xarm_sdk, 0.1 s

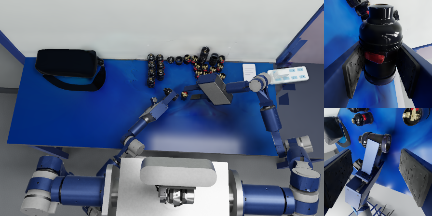R 436 -79 169, 12 73 -67, -34 -61 -72, 53. L 449 1 94, 76 -62 -19, -8 -38 92, 35. Camera 1 37 1297, 30 0 -95, 5 -100 1
right.set_servo_cartesian([436.1, -79.2, 168.7, -133.1, 10.3, -18.5])
right.set_gripper_position(525)
left.set_servo_cartesian([449.3, 1.4, 93.7, 101.6, -19.8, 46.8])
left.set_gripper_position(342)

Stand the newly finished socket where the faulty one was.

right.set_servo_cartesian([436.0, -79.3, 168.8, -133.1, 10.4, -18.5])
right.set_gripper_position(533)
left.set_servo_cartesian([452.6, 11.7, 89.2, 102.7, -25.7, 45.3])
left.set_gripper_position(0)
